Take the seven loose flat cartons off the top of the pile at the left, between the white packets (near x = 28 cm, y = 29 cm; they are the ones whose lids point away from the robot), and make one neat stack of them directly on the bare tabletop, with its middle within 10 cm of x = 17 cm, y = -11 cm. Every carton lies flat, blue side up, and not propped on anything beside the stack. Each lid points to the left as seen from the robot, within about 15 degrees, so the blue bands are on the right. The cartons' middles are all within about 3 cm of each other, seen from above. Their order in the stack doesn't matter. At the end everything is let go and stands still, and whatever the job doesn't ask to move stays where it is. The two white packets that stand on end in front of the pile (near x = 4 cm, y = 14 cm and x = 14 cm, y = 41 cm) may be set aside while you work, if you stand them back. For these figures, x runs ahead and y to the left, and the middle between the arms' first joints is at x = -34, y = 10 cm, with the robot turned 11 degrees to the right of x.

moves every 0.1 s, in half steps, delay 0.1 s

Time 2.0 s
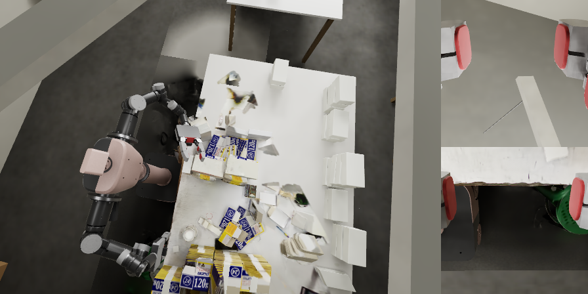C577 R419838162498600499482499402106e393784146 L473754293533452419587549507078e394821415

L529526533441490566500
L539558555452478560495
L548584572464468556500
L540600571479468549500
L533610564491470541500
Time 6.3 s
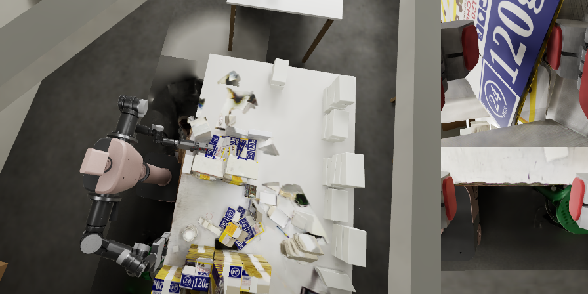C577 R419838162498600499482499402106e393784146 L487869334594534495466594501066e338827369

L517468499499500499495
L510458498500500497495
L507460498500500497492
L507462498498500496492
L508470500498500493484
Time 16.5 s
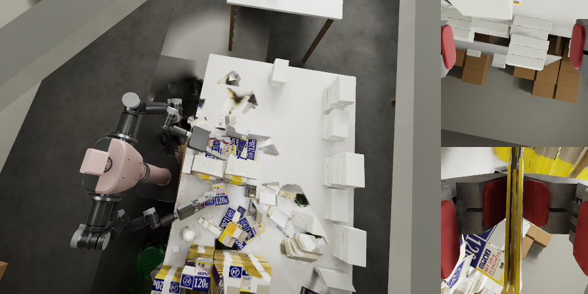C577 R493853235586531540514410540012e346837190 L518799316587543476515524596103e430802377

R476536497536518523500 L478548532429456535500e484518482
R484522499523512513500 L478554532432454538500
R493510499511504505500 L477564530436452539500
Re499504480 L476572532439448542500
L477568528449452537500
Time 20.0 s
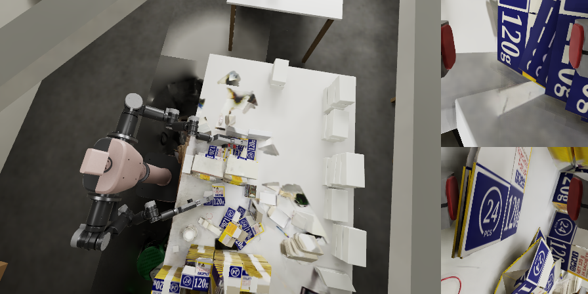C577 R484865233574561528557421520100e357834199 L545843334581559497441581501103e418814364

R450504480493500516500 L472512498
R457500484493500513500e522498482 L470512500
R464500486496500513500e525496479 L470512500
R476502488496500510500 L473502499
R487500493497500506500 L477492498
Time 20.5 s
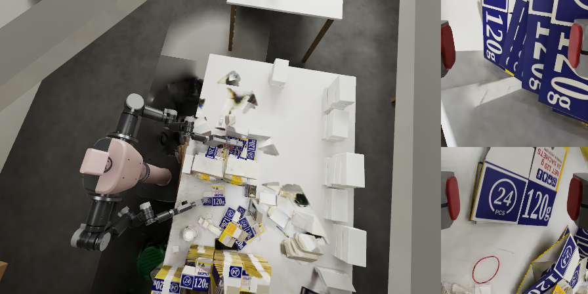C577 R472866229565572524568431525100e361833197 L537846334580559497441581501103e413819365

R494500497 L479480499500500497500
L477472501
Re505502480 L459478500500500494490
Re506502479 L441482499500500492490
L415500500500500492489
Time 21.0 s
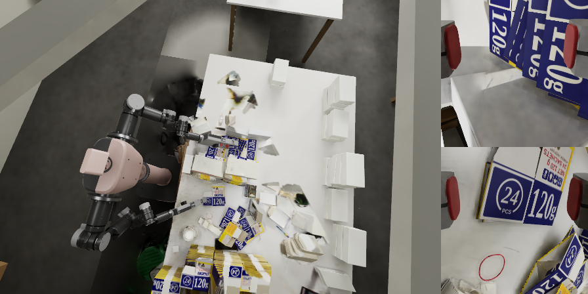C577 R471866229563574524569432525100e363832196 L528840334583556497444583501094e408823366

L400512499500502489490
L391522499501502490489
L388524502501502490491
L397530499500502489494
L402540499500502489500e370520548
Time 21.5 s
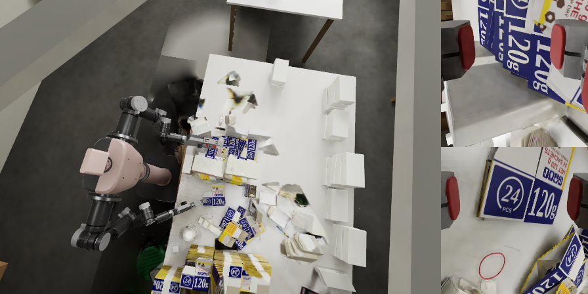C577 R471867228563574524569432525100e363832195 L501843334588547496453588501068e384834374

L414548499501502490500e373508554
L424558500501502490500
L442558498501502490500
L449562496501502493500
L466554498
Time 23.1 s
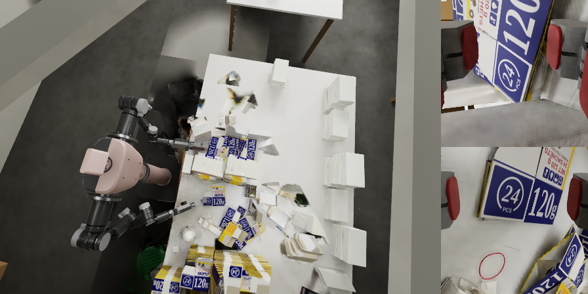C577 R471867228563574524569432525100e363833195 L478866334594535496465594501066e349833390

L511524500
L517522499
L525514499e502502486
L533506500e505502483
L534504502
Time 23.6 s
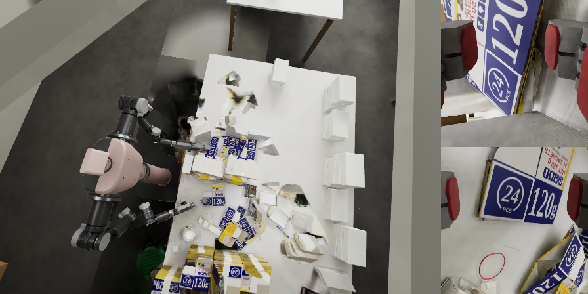C577 R471867228563574524569432525100e363833195 L482871333594534495466594501065e352834388

L535500500
L533498500
L530496500
L523490499
L517486499
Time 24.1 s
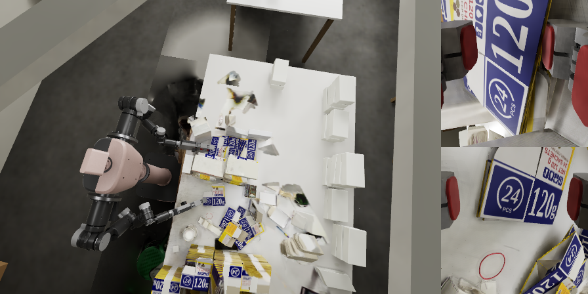C577 R471867228563574524569432525100e363833195 L491871333594535495465594501066e357836386

L511478500500500500495
L507472501500500497494
L507464501500500494493e493498496
L506462500500500494494
L507466501498500493488
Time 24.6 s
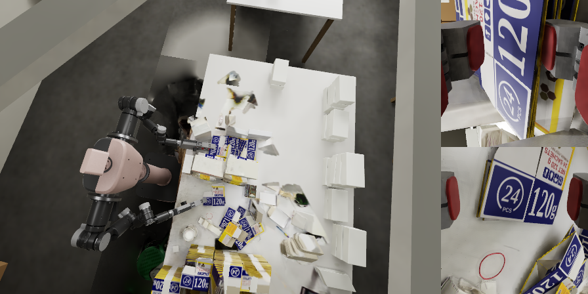C577 R471867228563574524569432525100e363833195 L493865334594533495467594502055e359836386

L507468501500500492489
L510472501500500492487
L511478500498500493488
L513482501500500494491
L513482501501500496493
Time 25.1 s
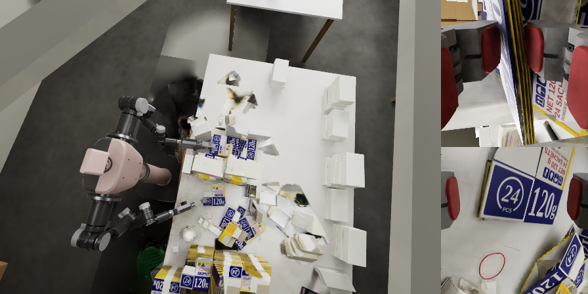C577 R471867228563574524569432525100e363833195 L496857334596526495474597500023e359836385

L511480500500500497496
L511480500500500497495
L508480500
L506478500
L504482501
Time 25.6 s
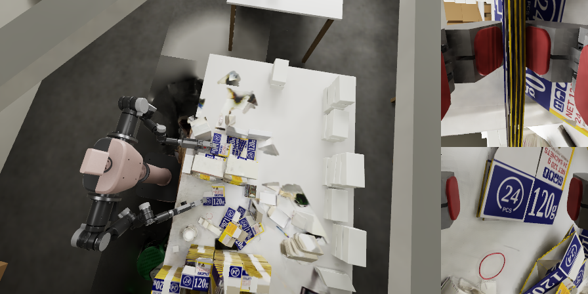C577 R471867228563574524569432525100e363833195 L499852333597524495476597501015e361836385

L501488501
L500494500
hold
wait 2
L503484500
L506468500499498499500
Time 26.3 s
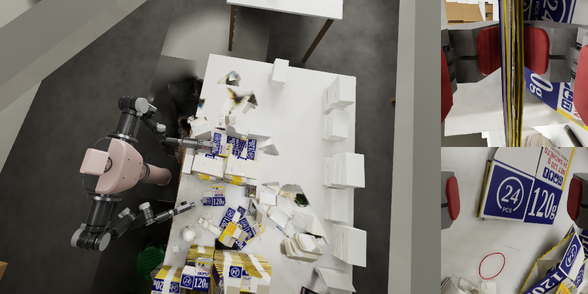C577 R471867228563574524569432525100e363833195 L499850333597524495476597501014e361836385

L513434501498496496500
L517408499500498494500
L520382497498498493500
L521368501500498492500
L521362492508504488500
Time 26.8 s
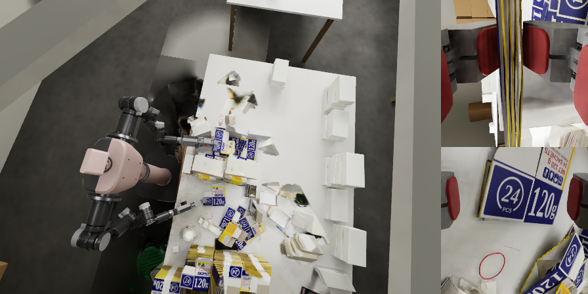C577 R471867228563574524569432525100e363833195 L503827334598520497480598501015e370836378

L521362484514508488500e562488443
L523368467526514486500e571482448
L525378453539518485500
R513488495496498493500 L530394435556522481500
R525478491491496489500 L533410424567526481500
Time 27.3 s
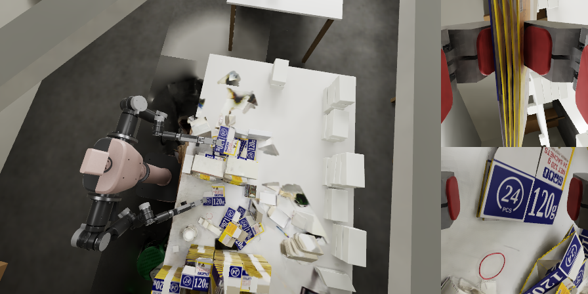C577 R471867228563574524569432525100e363833195 L509795327599510490493597525014e388833367

R548462487482492478500 L534436420576528481500
R567444484473486467500 L537454420583528479500
R578438490462476456500 L536474421587526477500
R586428496454470446500 L532482425587524477500
R571438506447466445500e470510450 L527492427587524477500
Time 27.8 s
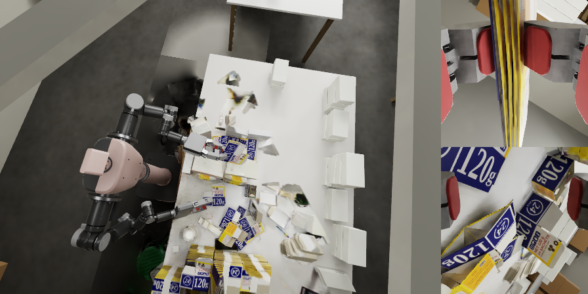C577 R489850226582554519538423552100e363833185 L518780302594508467526543586014e417818374

R559448517444464445500e465508453 L520492426586526476500
R533460526443464447500 L515500429586528476500
R515466525439466445500 L509504429586528476500
R495468523436468445500 L502510433583530476500
R482468519432470447500 L496510434581532478500
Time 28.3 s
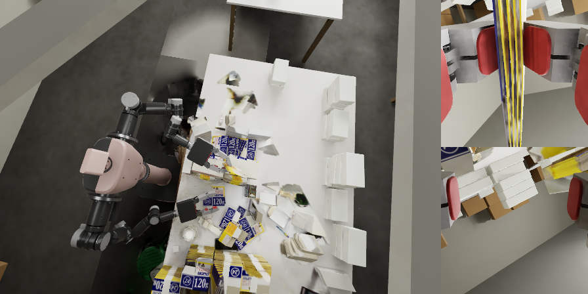C577 R500834232594516530478461589100e354835174 L522782282586521454551459576014e433797376

R473464508432476447500 L488516440583532479500
R469462495430482446500e434514605 L481514444583534479500
R464462486430490446500 L473516450583536479500
R463452479433494443500 L466516454583538482500e504394452
R464454480443496449500 L465512462572534485500e494408451
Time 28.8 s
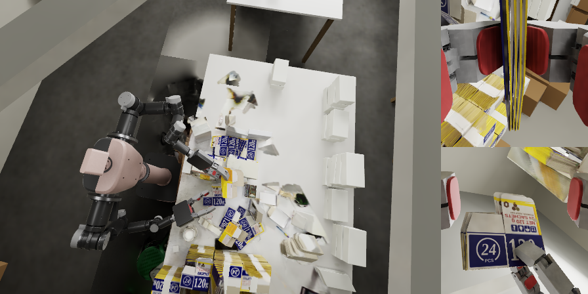C577 R492822234589493545462544581100e341837187 L517787266576544452551414500014e439774368

R467460480451498456500e488500486 L468506470560530485500
R475474485466500469500e491500480 L475506480542522490500
R481486491480500481500 L483504486524514495500
R491492495491500492500 L493504493510506498500
hold
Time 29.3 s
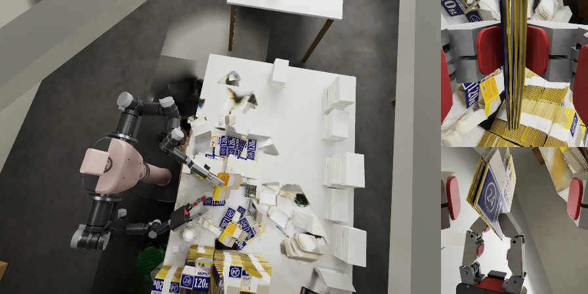C577 R485814231584483551481578559100e338836187 L510790260571557458537419454015e437759358

hold
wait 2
R503492500499498501500 L500500500500502500500
R506482500499496504500 L500500500499504501500
R513464498497490506496 L500500500496508507500
R518452498496486507500 L500500500495512509500
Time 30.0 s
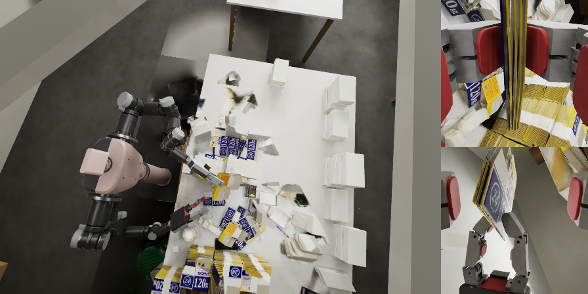C577 R485811230583485553477578559098e341835181 L510790260569558456537420453014e437759359

R527446503493484510490 L501498501492516509500
R534442513493484510491e588444368 L500500503490518510500
R542452526492490506485 L502500504492514512500
R545468537493492504487 L501500501493512510500
R547480544496496502485 L500498500495510506500
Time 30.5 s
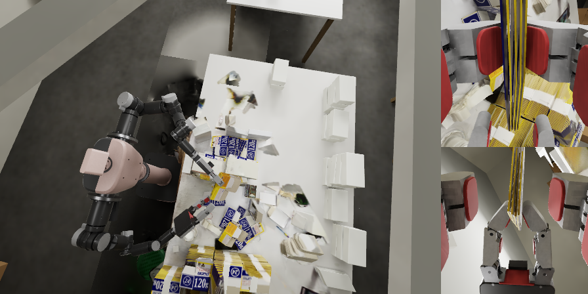C577 R494797234577494564463577552069e360826155 L510790260557560444538420453014e439763366

R548484548497498500488 L501498501494506503500
R540488545500498500487
R535490536500500500487
R525494526500500500485
R516494518501500499485
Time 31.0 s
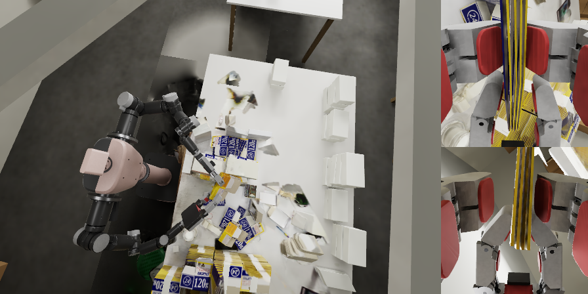C577 R505795245576496565462578550035e374820157 L510790260553560440538420454014e440764368

R510496512500500500489
R506498508500500500490e510492495
R504498504
R504500501
hold
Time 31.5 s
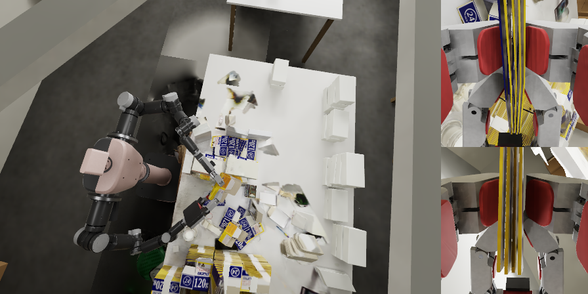C577 R508794248576495565462578550015e377820159 L510789260553559439538419454015e440765368

hold
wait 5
L497498503500500500515
L496496504500500500515
L489488512500500500520
L482480519500500500517
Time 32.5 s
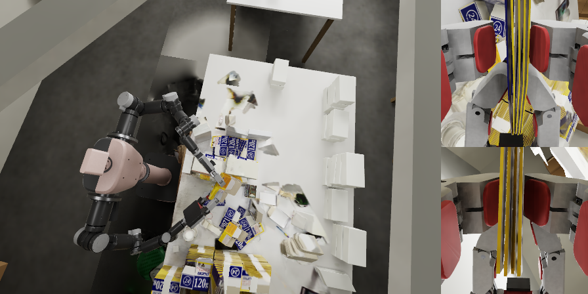C577 R508794248576495565462578550015e377819159 L509789261553560440538420454035e440764369

R497510492507502510500 L475470529500500500520
R497522483513506518500 L469462536500500500515
R492550473525510532500 L466456539500500500512
R488574466538512547500 L465454544500500500508
R486596468549516559500 L469460539
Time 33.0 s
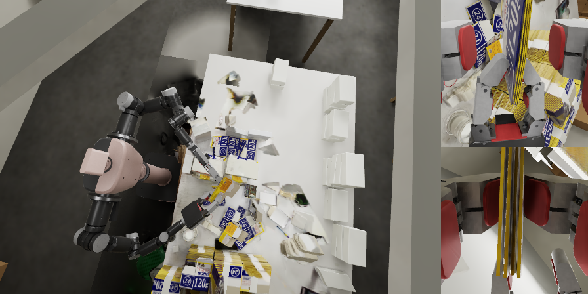C577 R507802243580500560451558565015e375818153 L501781271552560440539420454068e440760375

R486608468556518566500e495466446 L474466531
R482604481559518563500 L482476522
R483594492564520563500 L489484514
R480586498567522560500 L495492506
R480576498568526556500e463558545
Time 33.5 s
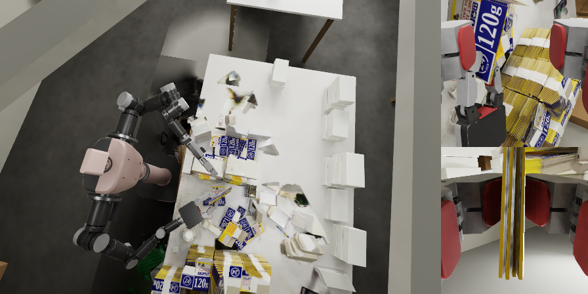C577 R504828237584519550453480586015e372815145 L496774277553560440539420454069e439756379

R476568499570530552500e447574565
R470566502574532553500
R467566500574532550500
R465566497574534547500e424560590
R465560497565530539500e425548592
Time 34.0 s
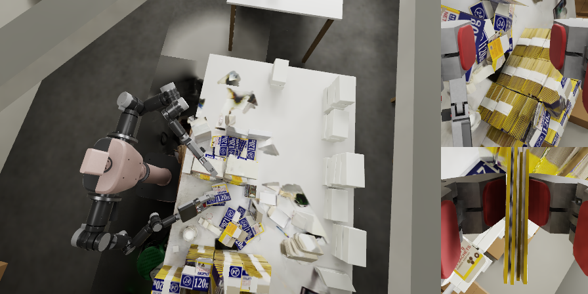C577 R496847236586530542503416554015e359829160 L496774277553560440539420454069e439756379

R465552497558526535500
R473540497539520526500
R484524499523512513500e469510542
R492512500511506505500
hold
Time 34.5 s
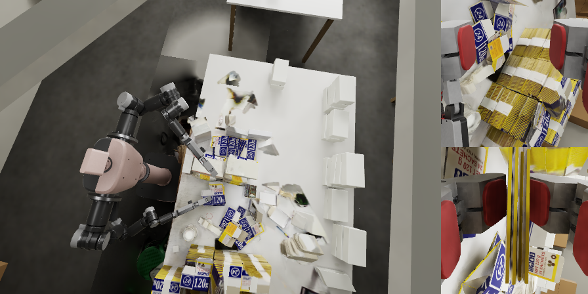C577 R490858235586534538531406515015e346837176 L496774277553560440539420454069e439756379

hold
hold
hold
R501504496500504500500
R501508493500508500500
R503518491501512501500
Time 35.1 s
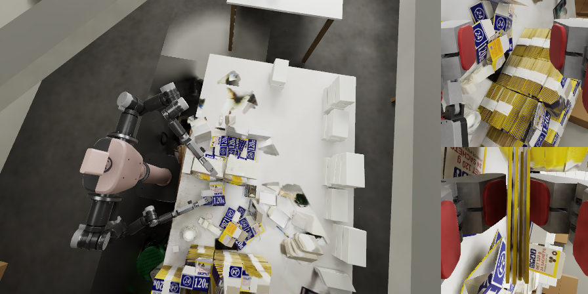C577 R490858235586534537531406513015e344837178 L496774277553560440539420454069e439756379

R503526491501512501500
R501528496501510501500
R500532494500508500500
R500526497499504501507
R500522500500500503507
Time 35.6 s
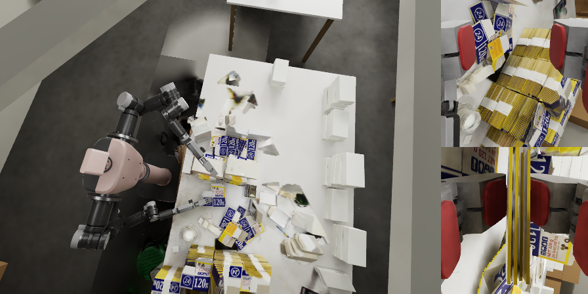C577 R490865232589534529533406510018e339837192 L496774277553560440539420454069e439756379

R501510501500500503514
R503504500499500504515e506500508
R503500500497500506519
R504494501499502507517
R506490503499500510520
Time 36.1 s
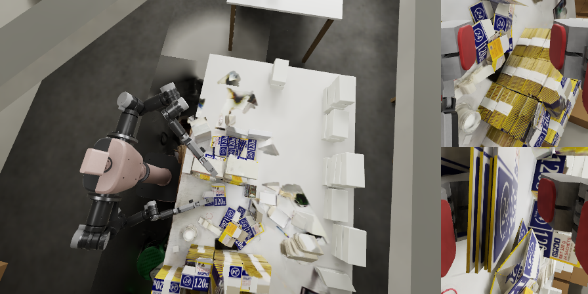C577 R490869232588539527538408512049e341837193 L496774277553560440539420454069e439756379

R509486503496500513517e545498487
R510482504495500514521
R510480504495500514517
R504480501496500513517
R496484499496500513512
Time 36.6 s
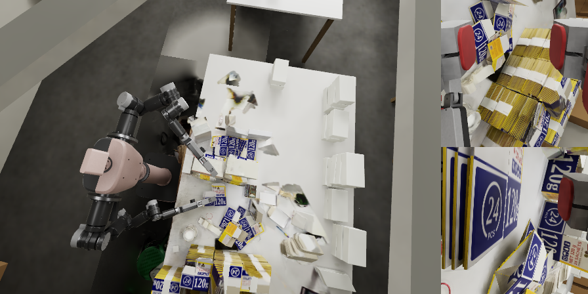C577 R492866232581552525550415515088e353836192 L496774277553560440539420454069e439756379

R480490495496500513508
R469494490496500513500
R459498489496498513500
R451502485496500513500
R451502485496500513500
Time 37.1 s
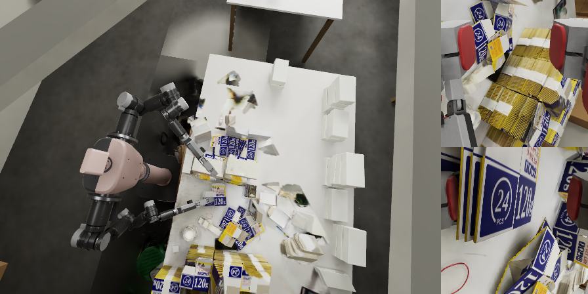C577 R484864230574563524561423518100e360834193 L496774277553560440539420454069e439756379

R451504487495500514500
R460498487493500516500
R470488491495500517500
R486478498496500516500
R494472500496500513500
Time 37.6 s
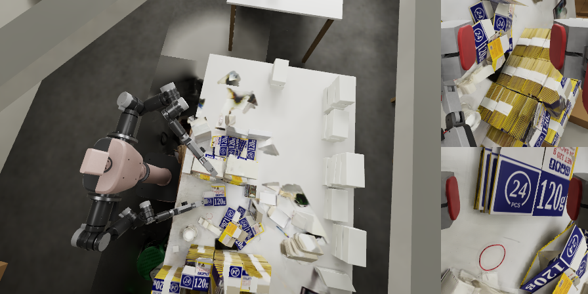C577 R472865226564574520571433522100e366831196 L496774277553560440539420454069e439756379

R501474501497500506500
R504482501499500504500e532484486
R500492500e522490482
R503496497
hold
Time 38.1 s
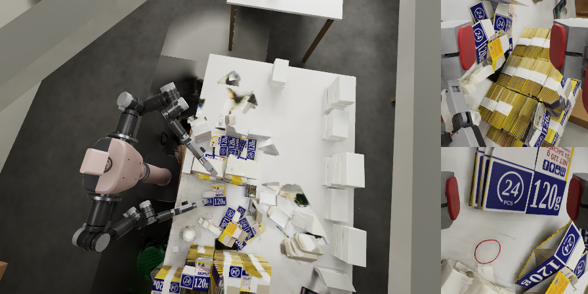C577 R472859227559579519575439523100e377825197 L496774277553560440539420454069e439756379

hold
hold
hold
hold
hold
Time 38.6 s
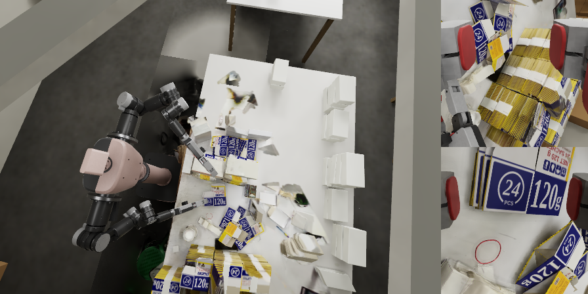C577 R472859227558579519575439523100e377825197 L496774277553560440539420454069e439756379

hold
hold
hold
hold
hold
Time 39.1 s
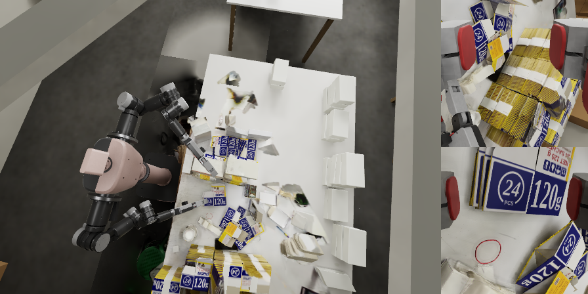C577 R472859227558579519576439523100e377825197 L496774277553560440539420454069e439756379

hold
hold
hold
hold
hold
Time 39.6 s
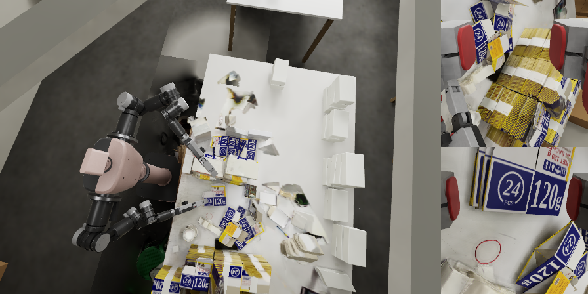C577 R472859227558579519576439523100e377825197 L496774277553560440539420454069e439756379

done
